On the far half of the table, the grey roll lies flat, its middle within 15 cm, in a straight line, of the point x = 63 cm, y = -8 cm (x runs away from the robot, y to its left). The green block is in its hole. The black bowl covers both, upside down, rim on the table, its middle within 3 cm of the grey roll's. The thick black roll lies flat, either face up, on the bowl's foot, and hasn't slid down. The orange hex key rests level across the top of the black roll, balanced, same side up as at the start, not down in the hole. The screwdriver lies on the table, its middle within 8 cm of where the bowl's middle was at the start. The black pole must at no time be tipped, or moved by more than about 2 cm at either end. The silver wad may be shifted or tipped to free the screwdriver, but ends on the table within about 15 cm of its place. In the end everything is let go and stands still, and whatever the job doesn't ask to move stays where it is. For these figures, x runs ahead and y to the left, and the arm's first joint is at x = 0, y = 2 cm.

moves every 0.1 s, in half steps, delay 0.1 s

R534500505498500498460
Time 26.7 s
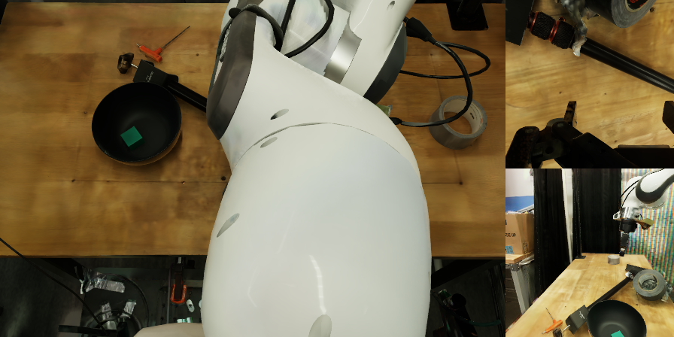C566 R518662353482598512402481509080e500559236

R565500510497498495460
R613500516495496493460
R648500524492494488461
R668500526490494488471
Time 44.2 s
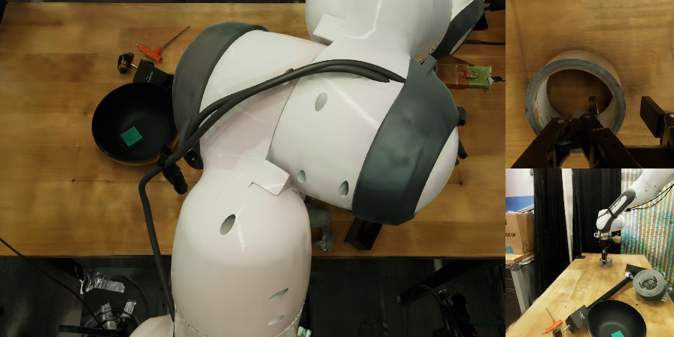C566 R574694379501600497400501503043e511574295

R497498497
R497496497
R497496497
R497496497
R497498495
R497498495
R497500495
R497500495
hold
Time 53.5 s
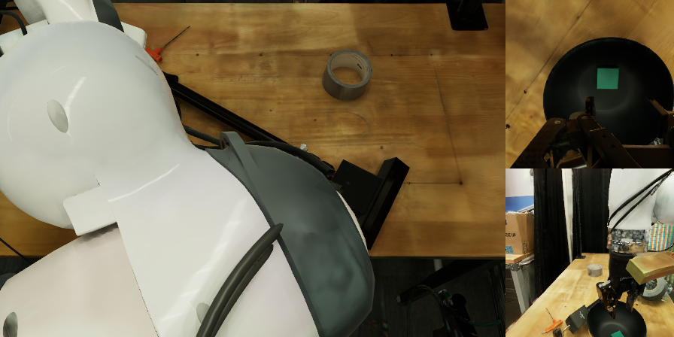C566 R440674355500600501439499579048e490558257

hold
hold
hold
hold
hold
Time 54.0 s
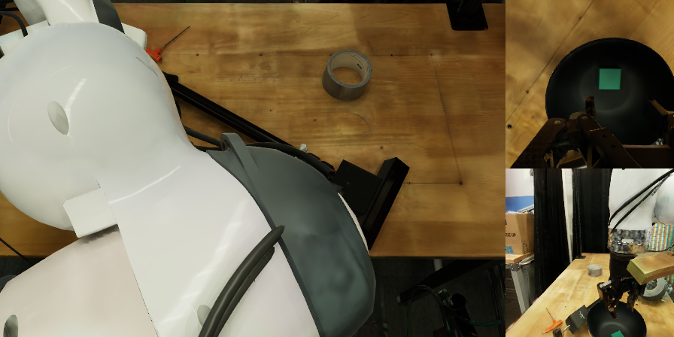C566 R441674355500600500439500579048e490558257

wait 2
R499526506
R500554508
R500584510
R499608514
R497606516
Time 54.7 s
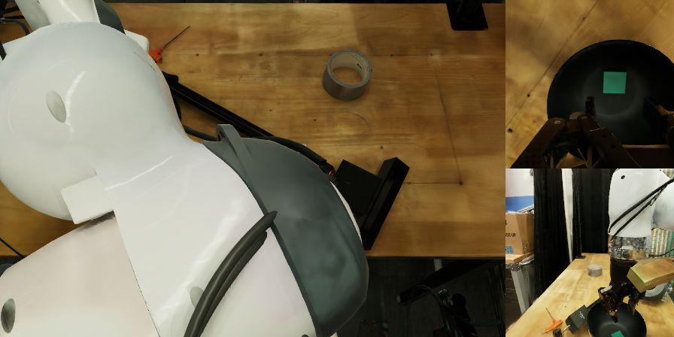C566 R441681354501600499439501579048e488559260

R497596516
R497580516
R497568516
R499558514
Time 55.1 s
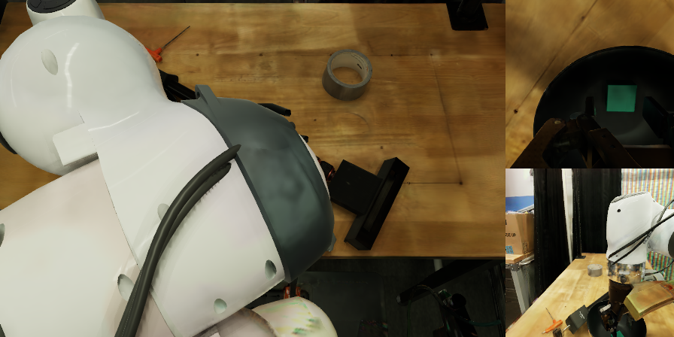C566 R441693354501600498439502579048e485560267

R499554514
R499540512
R499528512
R499520512
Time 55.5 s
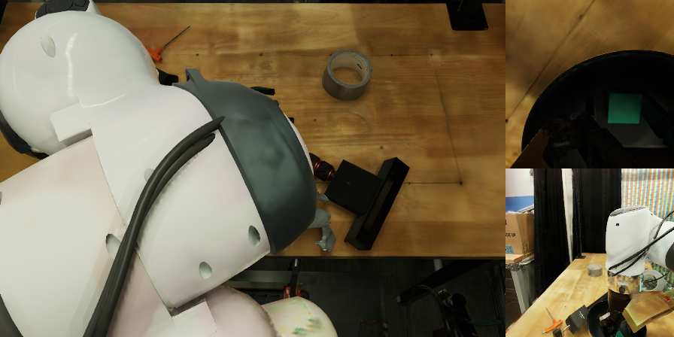C566 R441697354501600497439502579048e484561270

R499514512506502501500
R499514512506502501460
R499514512506502501460
R500514508504500501460
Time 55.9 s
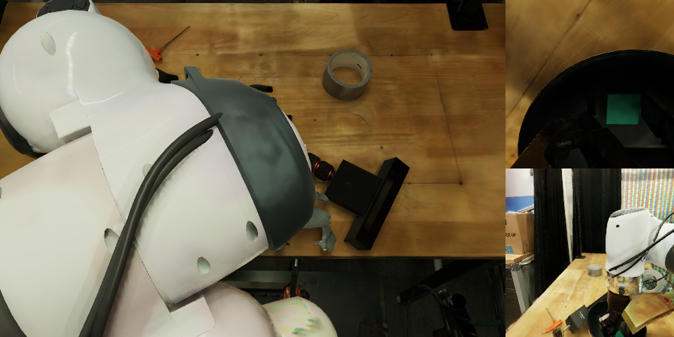C566 R441698355500600499439501579036e484562271

R501512504502500500463
R502510502500500500468
R502510500500500500468
R502510500500500500468
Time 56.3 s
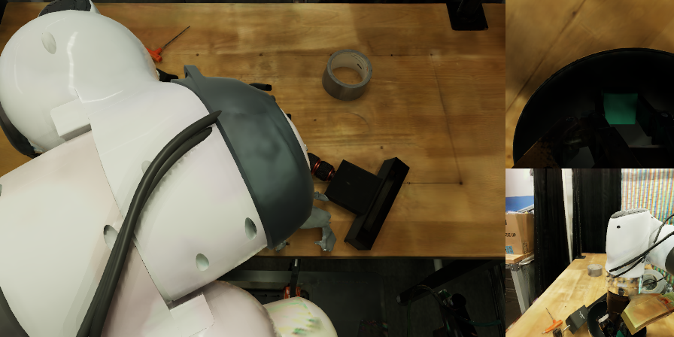C566 R441698356500600500439500579031e484561270

R502510500
R502510500
R502510500
R502510500
R502510500
R502510500
R502510500
R502510500
R502510500
R502510500
R502510500
R502510500
R502492500
R502474500
R502436500
R502400500
R522372503498498500490
R544360505498494500490
R591388516498488500490
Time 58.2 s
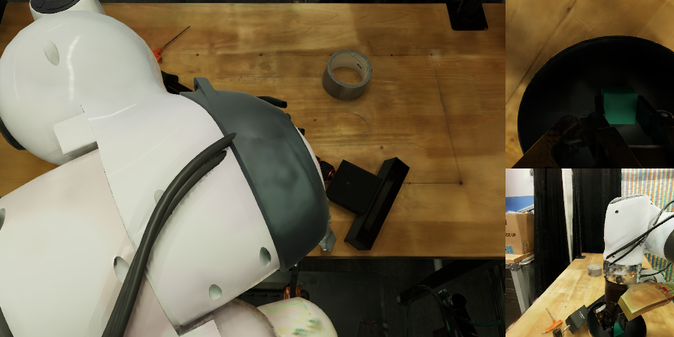C566 R441689358500600501440499580031e486560267

R627424526496482499490
R652456533496478499490
R660474537494476499490
R656480534494476499490
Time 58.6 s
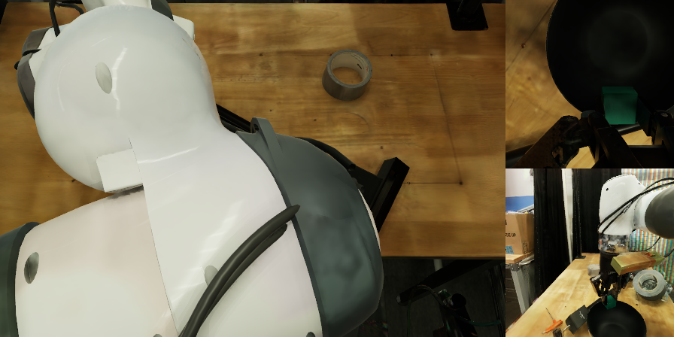C566 R460679365500600503435498576031e491559261

R650480534494474501490
R645478538494474501490
R644478545494474501490
R643482549494474501490
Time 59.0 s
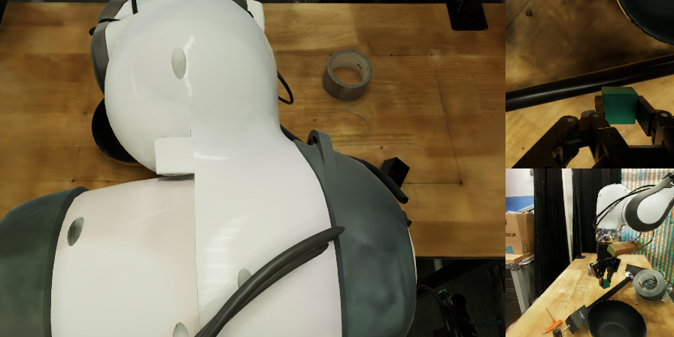C566 R486678371501600503428498570031e495559262

R642484553494474501490
R642486555493476503490
R641486557493476503490
R638486561493476505490
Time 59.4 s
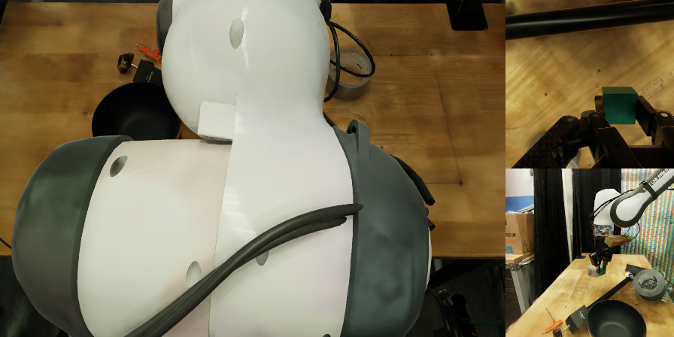C566 R514677379503600503421501561031e498560269

R634486562492476507490
R633486566492476507490
R633486568494476509490
R614488561494478509490
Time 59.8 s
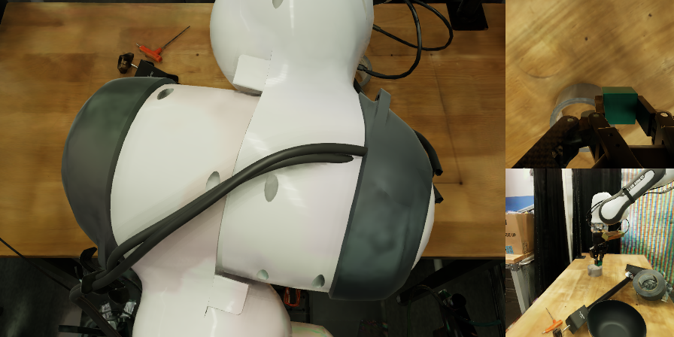C566 R538676386504600502416502554031e501564279

R592488557494480509490
R548488543496484507490
R511488533496488507490
R485486521498490510490
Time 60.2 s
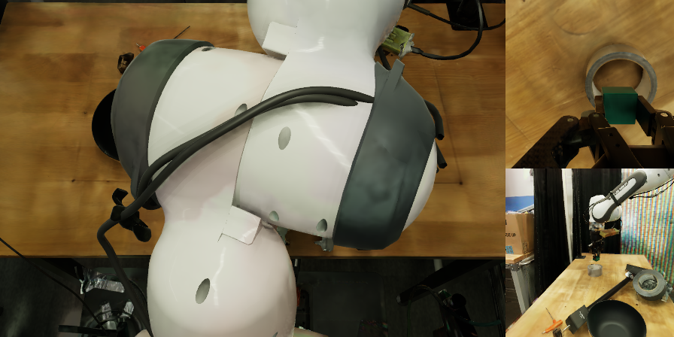C566 R552677391504600501413503549031e503568287

R477482513498492510490
R475480511498494510490
R476480509498494510490
R480484508498496508490
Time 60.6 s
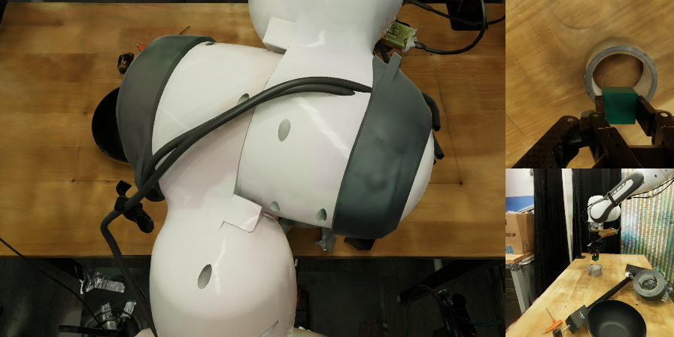C566 R552677392503600500412503547031e504569289

R487492505499496506490
R494498501
hold
R502504498
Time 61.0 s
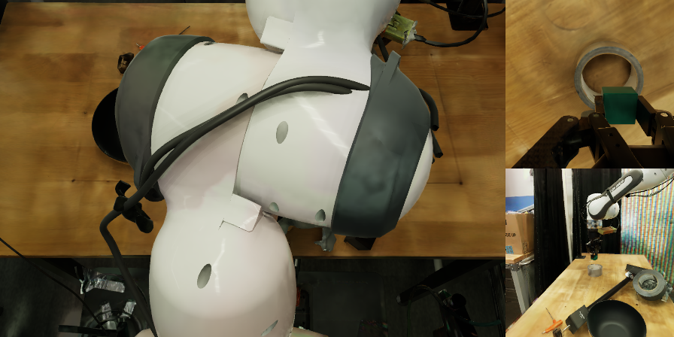C566 R549675393500600500411500545031e503569289

R502504498
hold
hold
hold
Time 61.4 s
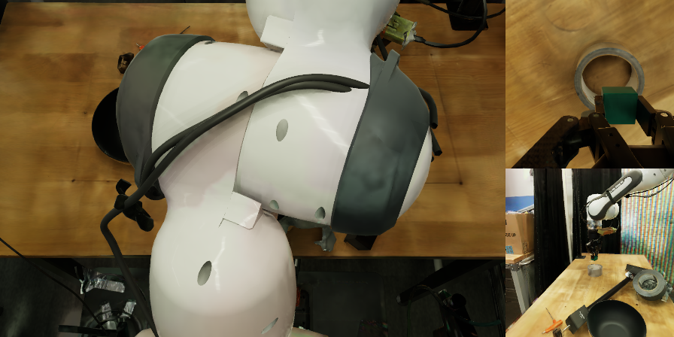C566 R549675393500600499411500545031e503569290

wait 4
R500522500
R500546500
R500572500
R502590500
R502588500
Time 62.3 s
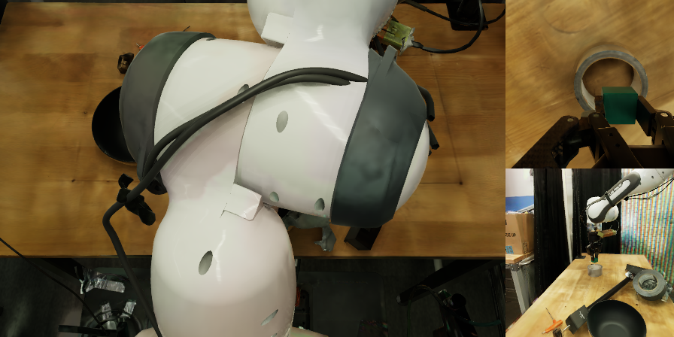C566 R549680393499600498411500546031e504570292

R502578502
R500564502
R497554503
R498544502
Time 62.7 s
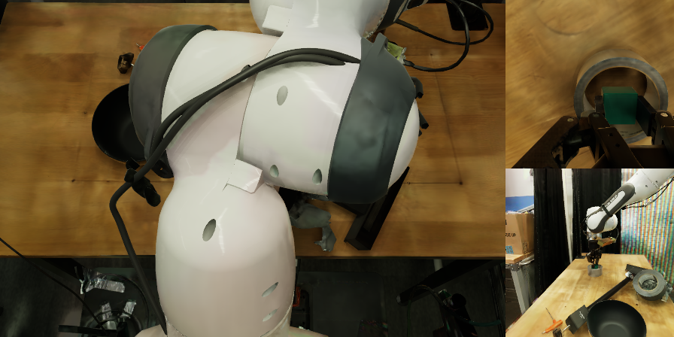C566 R550693393499600497411501546031e504574297

R498540502
R498528502
R498518500
R498510500506500499514
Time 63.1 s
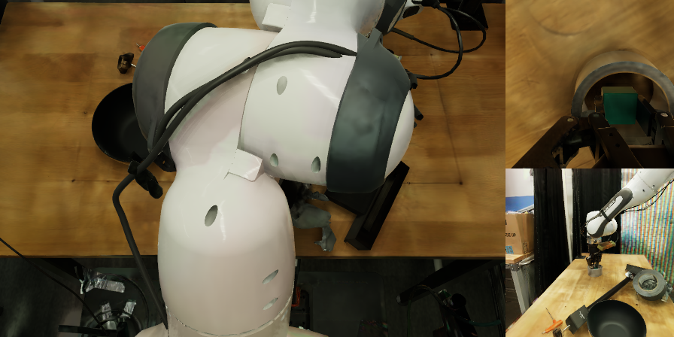C566 R550697393500600497411501546031e504575299

R498504500506500499508
R498504500504500499508
R496504499
R497488497
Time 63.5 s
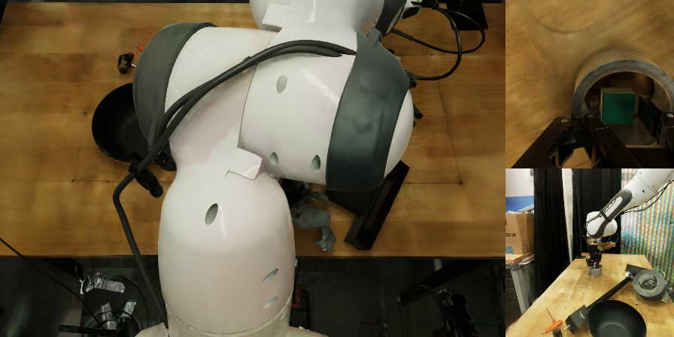C566 R550697394500600498411501546039e504575299

R497470495
R489432494
R480400489
R434390475497500495500
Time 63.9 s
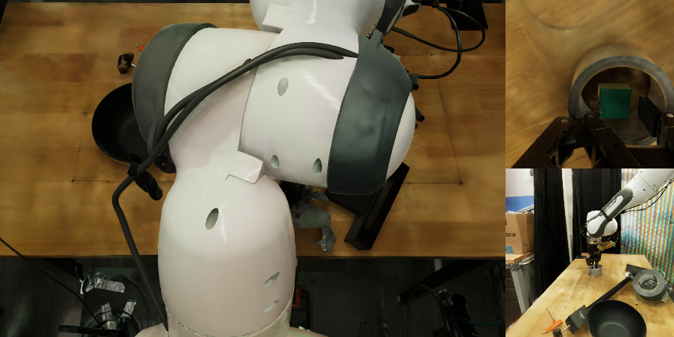C566 R549693395500600501411499545039e503573296

R392394462494502490500
R351424449490502488500
R331452441489504485500
R328474436489504485500
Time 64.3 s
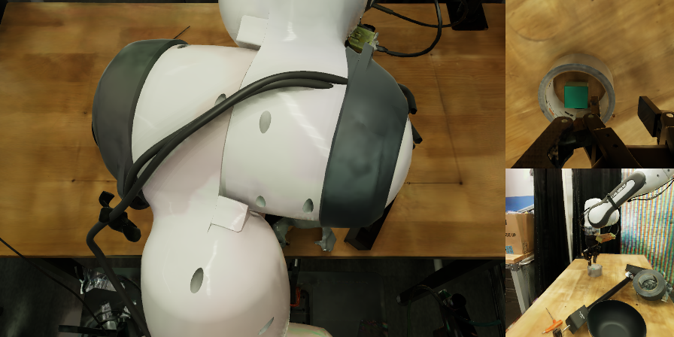C566 R534681394503600501410502544039e499568288

R334484434489504485500
R342486435491504484500
R348482438491506484500
R349480441492506482500
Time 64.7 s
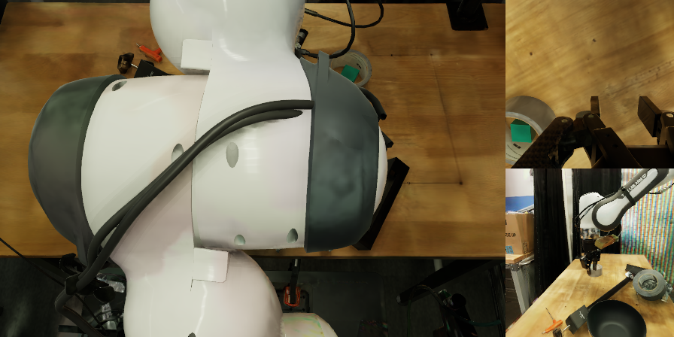C566 R502680388509600498410509543039e493564280

R351478443492506482500
R352478446492506482500
R356480448494506480500
R359480453494506480500
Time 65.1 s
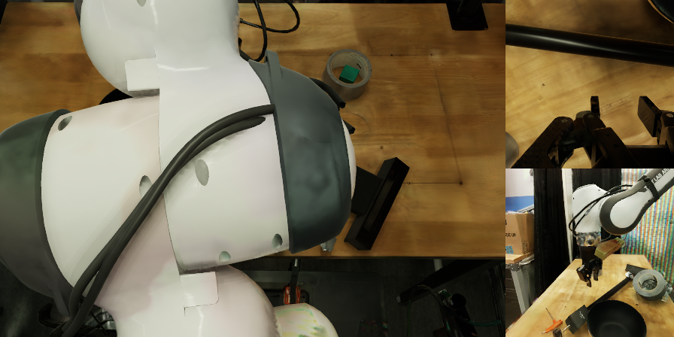C566 R475679381513599495411514543039e488563276

R360478457494506478500
R358476465494506478500
R356478473494506478500
R355484479495506476500
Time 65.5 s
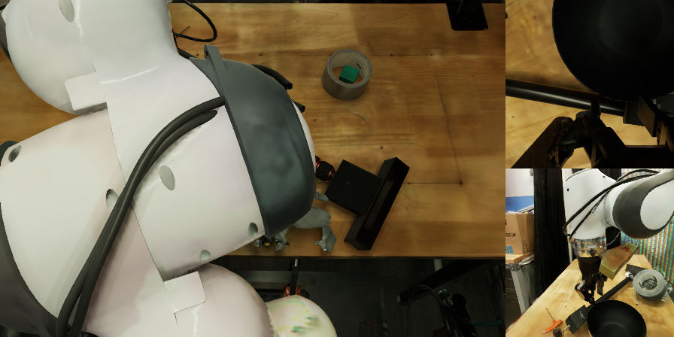C566 R449677373518598493412520543039e482564276

R354490485495506476500
R375494491495506476500
R394496498496506479500
R443496510498506481500
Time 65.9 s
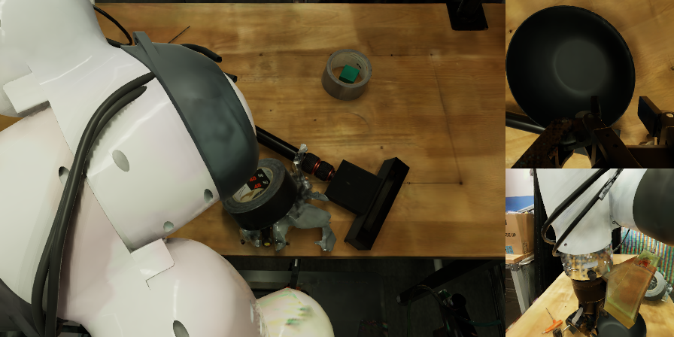C566 R426676367524597490413526541039e475566279

R480496518499508484500
R506494520501508486500
R517492518501506488500
R517490514501506488500
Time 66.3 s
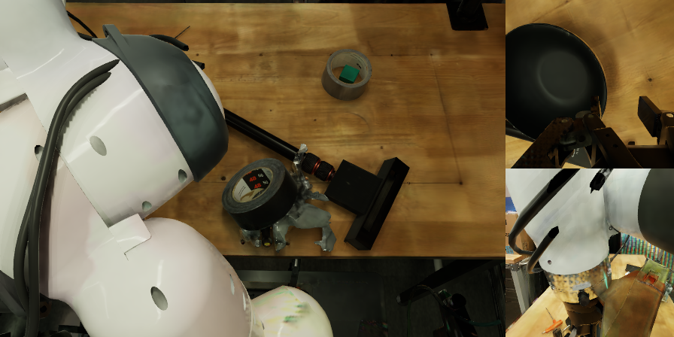C566 R421676367525596489413527542039e471569282

R520490512501506488500
R514492511502504490500
R507498508501502494500
hold
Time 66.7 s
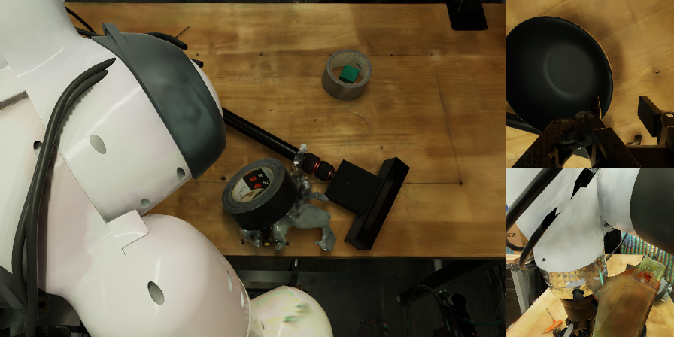C566 R424675369529595489415531544039e470569283

hold
hold
hold
hold
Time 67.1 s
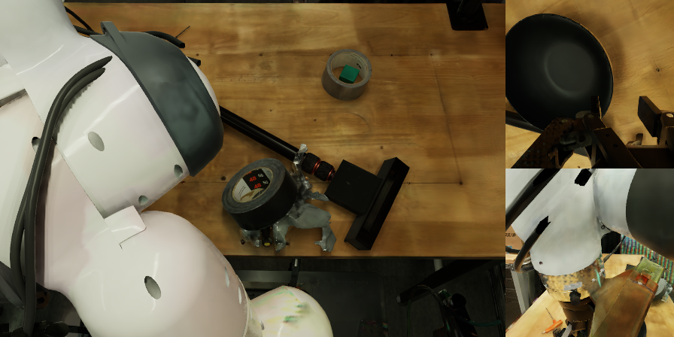C566 R424675369530595489416532544039e470570284

hold
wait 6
R509528496500500498500
R518558492499500496500
R525580489
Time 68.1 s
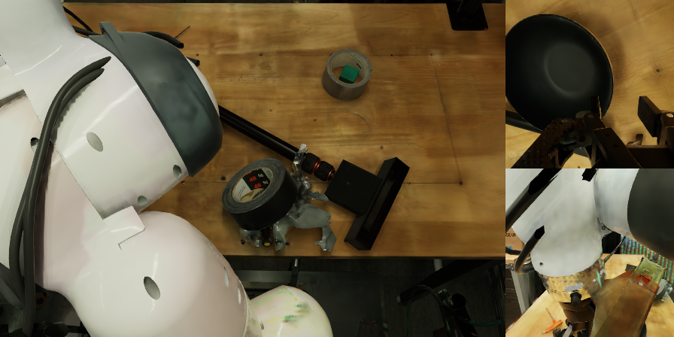C566 R424676369531595489416532544039e469570284

R524594493
R521590496
R519582498
R515566497
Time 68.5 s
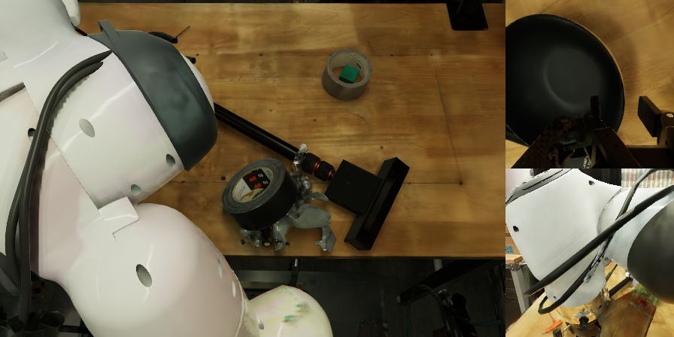C566 R429689367533593487417535543039e468572286

R513554499505500503500
R506536501505500503500
R502524502505500503500
R499516504
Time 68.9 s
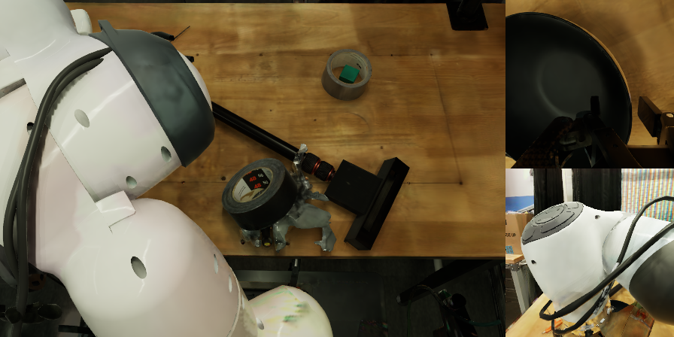C566 R430694366534593487417536543039e468573287

R499512504
R497512503503500505460
R499512504503500505460
R500510502503500503463
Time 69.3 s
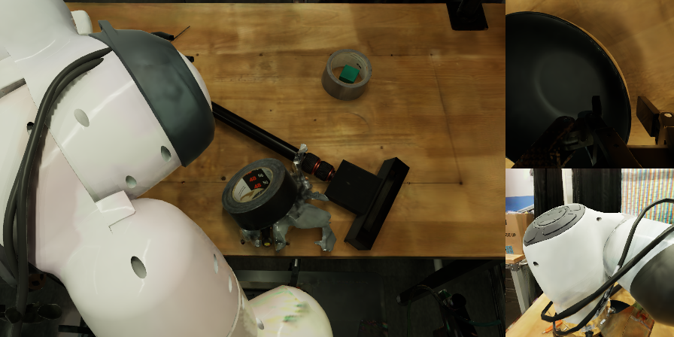C566 R430695367533594488417534544027e468573287

R502506500502500502472
R502502500502500502481
R502498500500500500490
R500496500500500500494
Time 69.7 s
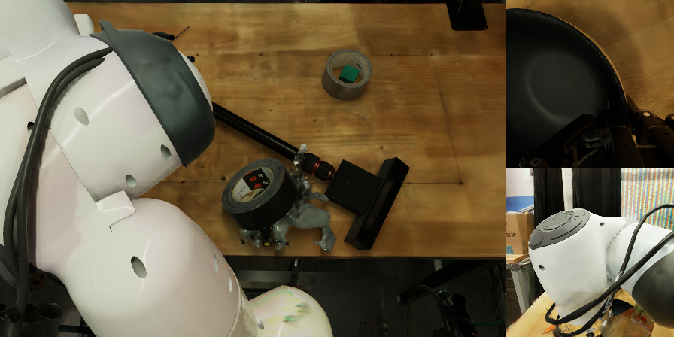C566 R430696367532594489417533544006e468573287

R500496498500500500494
R500496498500500500494
R498496498
R498496498
R498496498
R500496498
R500496498
R500496498
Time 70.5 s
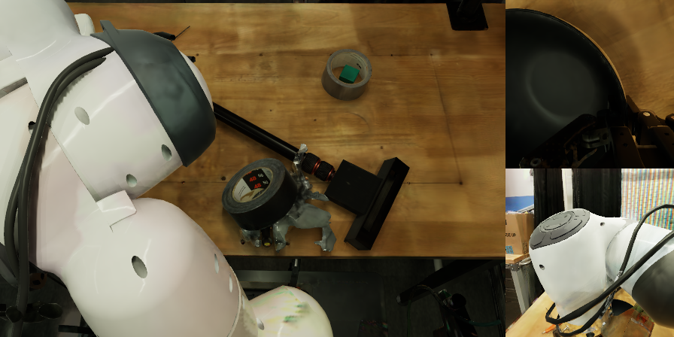C566 R430696367532594489417533544006e468572287

hold
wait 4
R502482498
R502464498
R502436498
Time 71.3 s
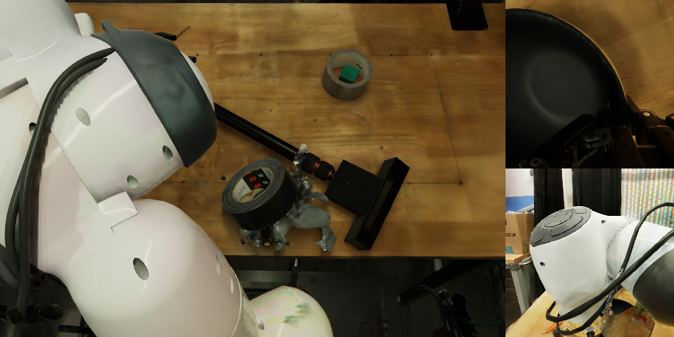C566 R430695367531594490416533544006e469571286

R502414498
R516394503500498508494
R527382508502498517494
R556392514507494534494
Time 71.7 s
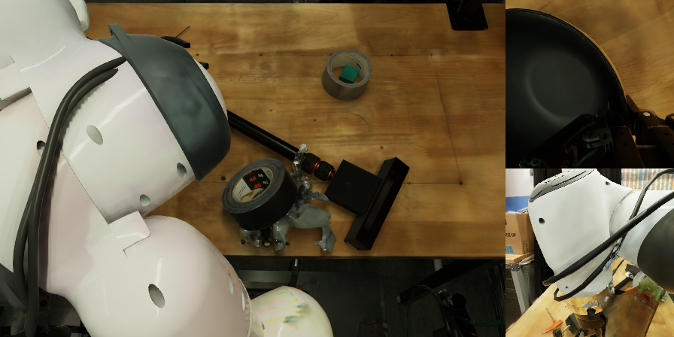C566 R431684368530595492416531546006e472568282

R579406513509492551494
R596422512515490563494
R603430514520490568494
R601436514522490570494
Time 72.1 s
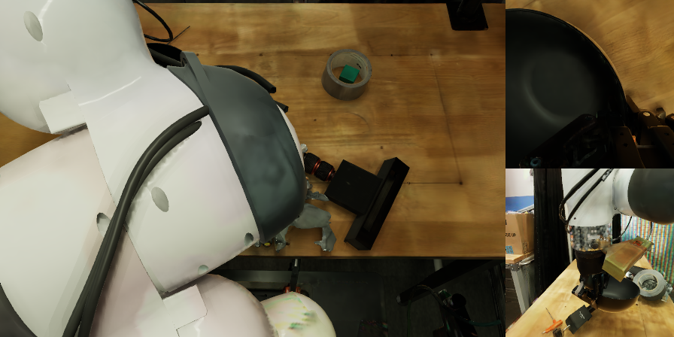C566 R445667373505600499411505545006e486561269

R595438514524490571494
R592442518526490569494
R593446524526490567494
R596454531528492568494
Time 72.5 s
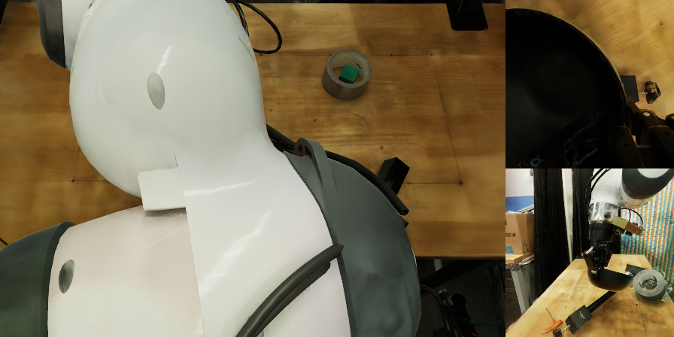C566 R460660374475597507413474541006e496558258

R598458540528492568494
R601466542528492568494
R603470543529492566494
R607476552529492566494
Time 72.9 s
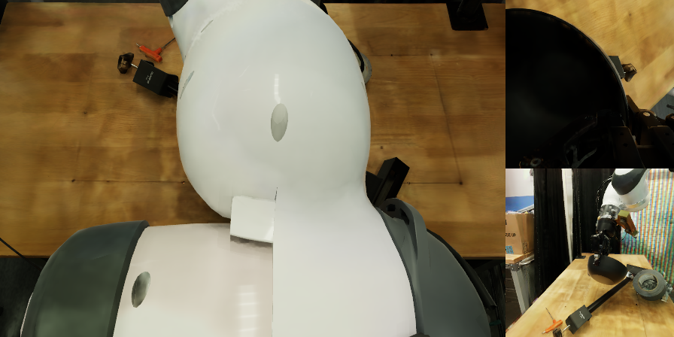C566 R476654377443581516426441534006e502558255

R612482561529492564494
R619492575528492561494
R627504583528494559494
R632516588529494557494
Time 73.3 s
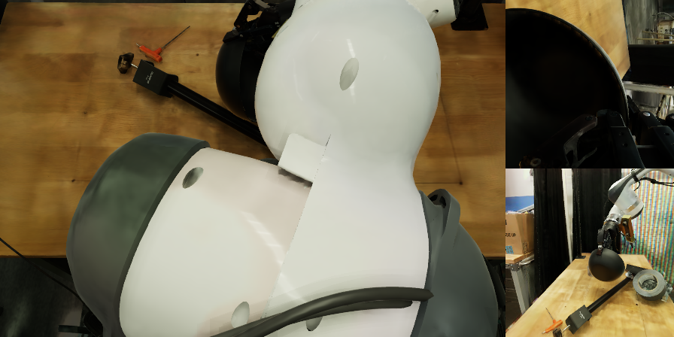C566 R491650378418552522453415524006e504561265

R636526589529492555494
R639532587529492555494
R638536583529490555494
R636536579529490557494
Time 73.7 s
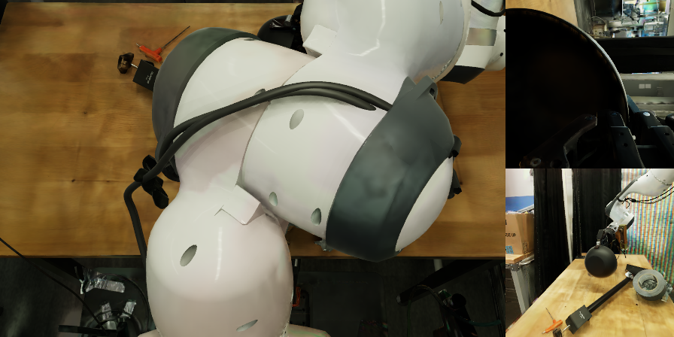C566 R510650384406520527483402513006e510572291

R635536574530488558494
R625532566529488553494
R614530557528488549494
R577524543519488533494
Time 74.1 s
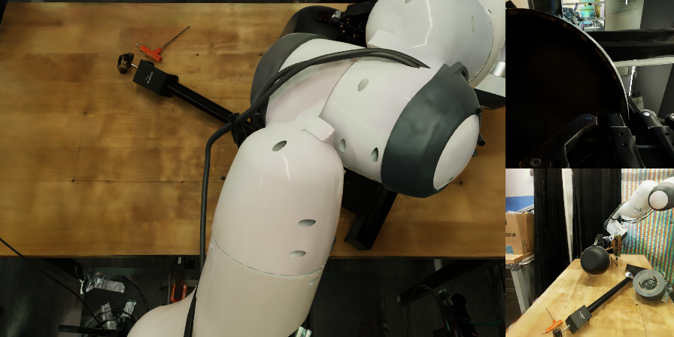C566 R529652391404487526514401501006e526593308

R542516532515488517494
R517508526509490506494
R503500525508492502494
R501496523506496499494
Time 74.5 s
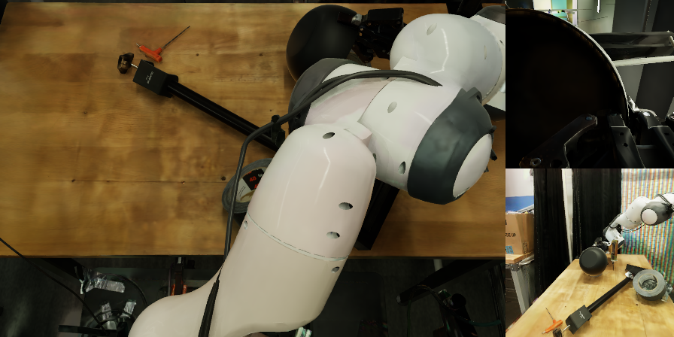C566 R537655394405476522524403497006e536607312

R502500519
R503506513
R502510509
R501510504
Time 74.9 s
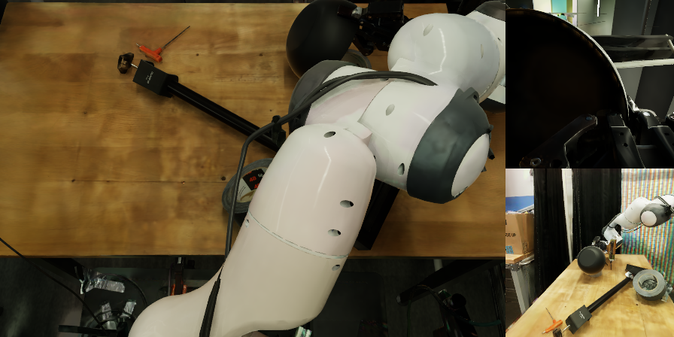C566 R537654396405475521524403495006e536608312

R502506500
hold
hold
R500494500
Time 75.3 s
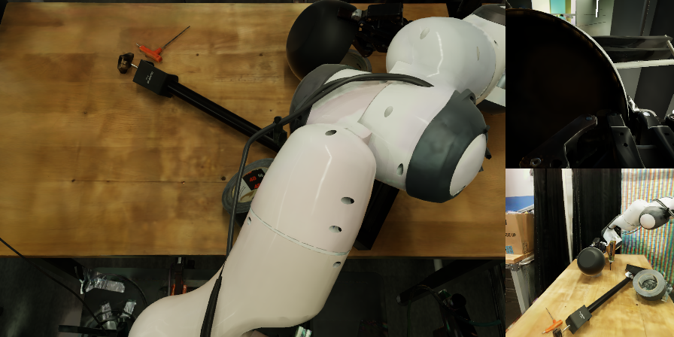C566 R537655396405475520525403495006e536610313

R498496500
R496496501
R496496499
R498496500
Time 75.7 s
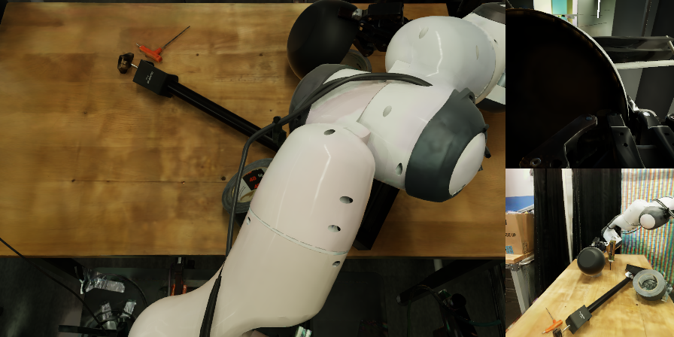C566 R537655396405475520524403495006e536610313

hold
hold
hold
hold
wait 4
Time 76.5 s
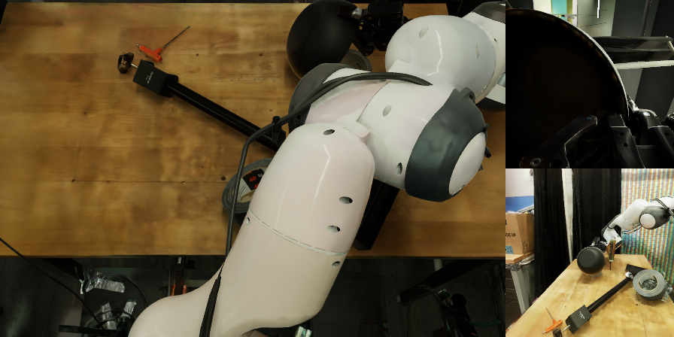C566 R537655396405475520524403495006e536610313

hold
hold
hold
hold
